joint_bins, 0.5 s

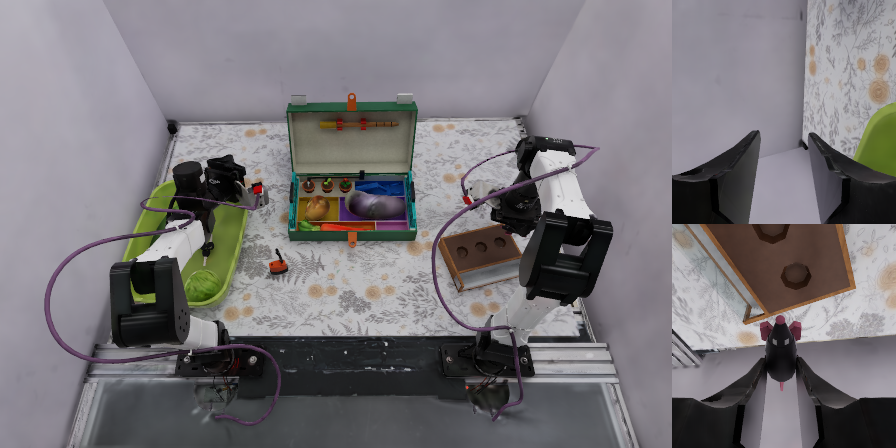R joints -12 97 81 -77 -1 -91, 279 -398 138, -5 2 -100, 98 -19 -5, 21. L joints 5 80 42 16 29 92, 428 293 193, 85 -40 -34, -37 0 -93, 40. Camera -209 11 972, 51 3 -86, 1 -100 -3

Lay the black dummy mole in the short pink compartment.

168 139 144 121 126 159 0 127 128 129 126 128 128 110
